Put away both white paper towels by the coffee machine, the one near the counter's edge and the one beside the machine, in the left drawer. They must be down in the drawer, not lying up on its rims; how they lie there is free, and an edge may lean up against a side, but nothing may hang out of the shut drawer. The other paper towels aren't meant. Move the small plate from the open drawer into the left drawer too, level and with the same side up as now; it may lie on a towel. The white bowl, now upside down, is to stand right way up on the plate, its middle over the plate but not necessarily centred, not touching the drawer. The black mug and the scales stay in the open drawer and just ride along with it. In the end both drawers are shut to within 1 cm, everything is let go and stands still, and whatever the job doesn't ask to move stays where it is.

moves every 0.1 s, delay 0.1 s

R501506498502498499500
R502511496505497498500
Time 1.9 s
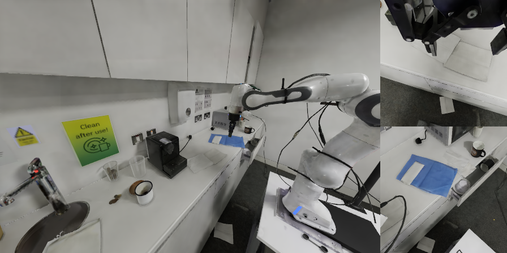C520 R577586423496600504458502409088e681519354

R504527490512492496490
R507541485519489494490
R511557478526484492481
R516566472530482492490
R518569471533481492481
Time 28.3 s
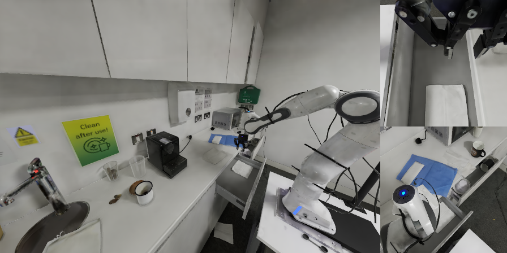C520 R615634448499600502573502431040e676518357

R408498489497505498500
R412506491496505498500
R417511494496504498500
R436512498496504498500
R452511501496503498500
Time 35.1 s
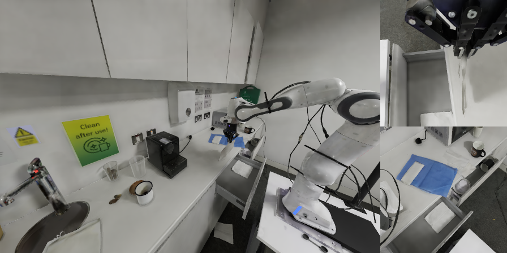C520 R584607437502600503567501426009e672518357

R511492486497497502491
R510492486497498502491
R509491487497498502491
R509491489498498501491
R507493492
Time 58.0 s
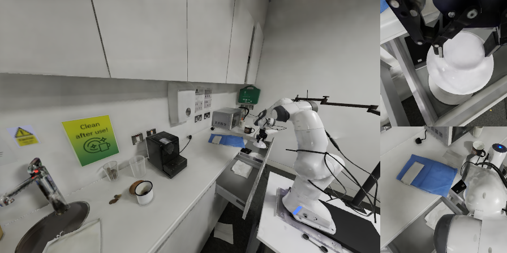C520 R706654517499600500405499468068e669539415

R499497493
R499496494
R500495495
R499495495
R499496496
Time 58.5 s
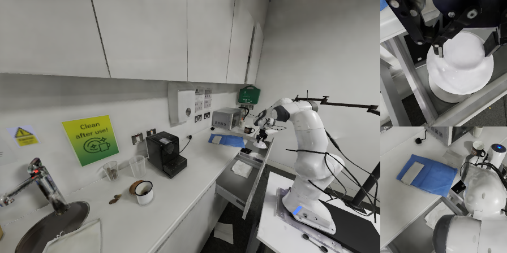C520 R706654516500600499405500469068e669538415

R499497497
hold
hold
hold
R501501502
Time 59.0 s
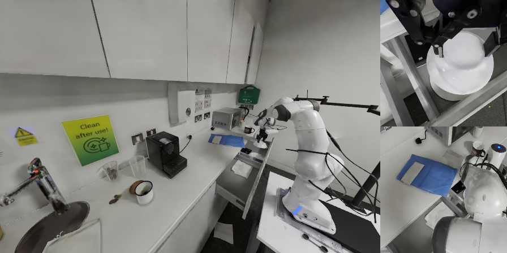C520 R705652515500600499405500470068e668537413

R501501502
R501501502
R501501502
R501501502
R501501502
R501501502
R497496499
R492492495
R479479485501498500490
R467467474501497501490
R452455460501495501490
R441449449501494502490
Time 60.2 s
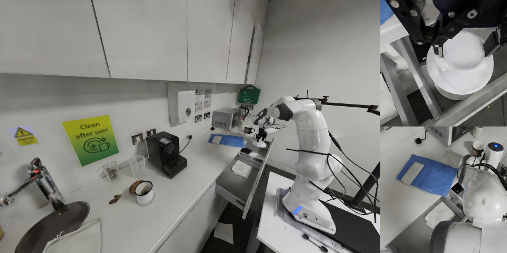C520 R702649514502600499405501468068e667535410

R434454440500494503490
R430462434499494504490
R429476431499495503490
R428485430499495503490
R426492430500495503490
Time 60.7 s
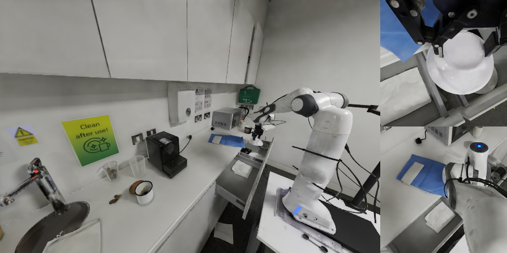C520 R679634498503600500408502461068e670523387

R426495432500494502490
R426496434501494502490
R427496437502495502490
R428496438502495502490
R430496440502495502490
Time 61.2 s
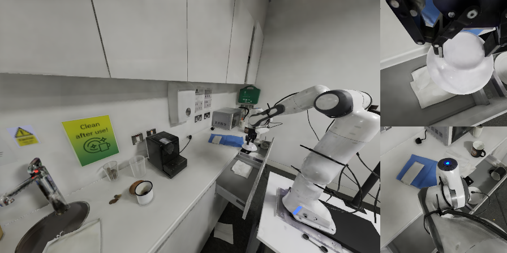C520 R647634472501600498412500452068e677519369

R431496441502495501490
R431496442502495501490
R430496442502495501490
R429497443501496502490
R428497443500496503490
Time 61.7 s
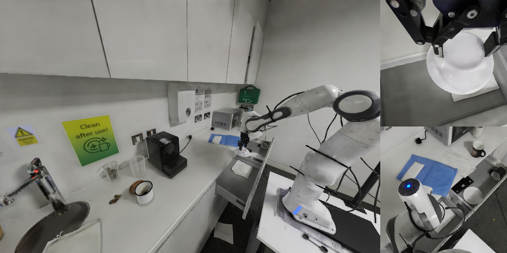C520 R619633450503600500417502445068e679518360

R427498443500496503490
R427498444499496503490
R426499444499496502490e485499506
R424499445498496502490e478500511
R421500447498496502490
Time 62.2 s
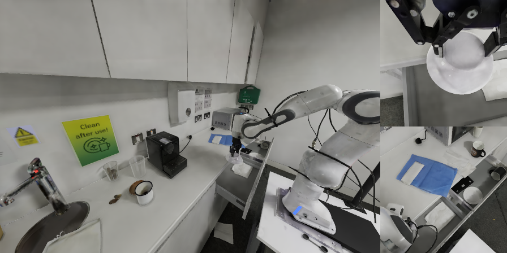C520 R593633427502600502422502438068e676518358

R419501447498496501490
R417502448497496501490
R416503447497496500490
R415504447496497500490
R415504446496497500490
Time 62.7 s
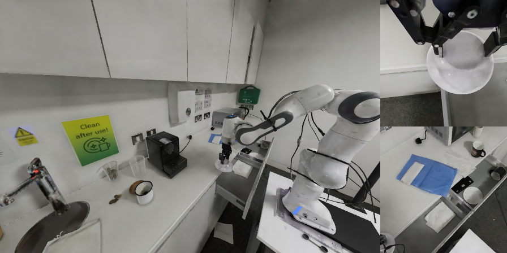C520 R565632406500600503427502432068e666519361

R415504446496496499490
R418506447496496498490
R421507449497496497490
R431514456497497497490
R438520462498498497490
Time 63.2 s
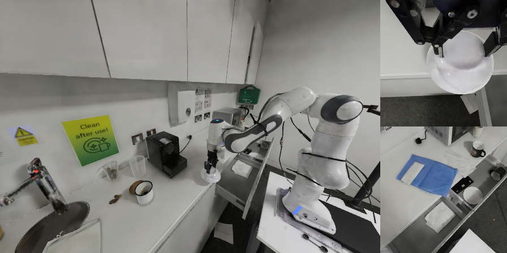C520 R537633384497600502432500427068e649523366

R452526471498500497490
R461530477498501496490
R474529486498501497490
R483526493498501497490
R489518497498501498490
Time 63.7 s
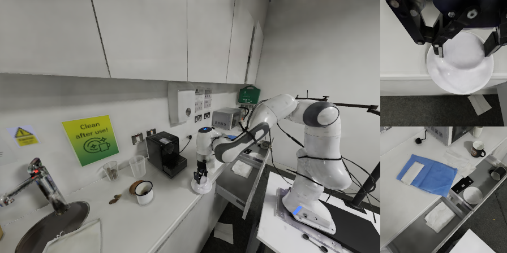C520 R523640374499600502433500426068e635529368

R491510499
R492504499
R493502499
R494502499499501500520
R495503499499501500520
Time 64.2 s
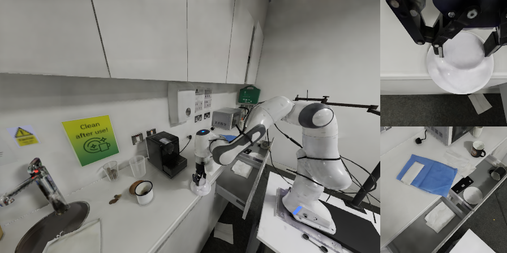C520 R522644374500600501433501426068e631531369

R496504499499501499520
R497504499499501499514
R499505499499501499506
R501504499
R502502500
